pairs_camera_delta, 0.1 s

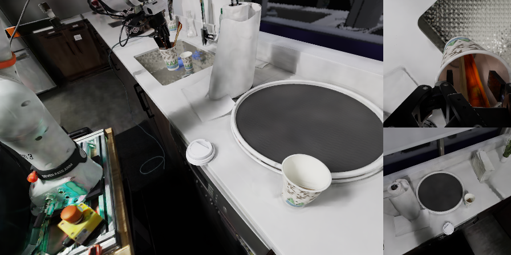R -114 -380 899, 30 64 71, 16 -77 62, 50. Camera 476, -16 -72 -68

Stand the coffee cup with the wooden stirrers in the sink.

position x=-6 y=-8 z=+46 rotation rx=-0.2 ry=-0.3 rz=-1.0 grip=+1
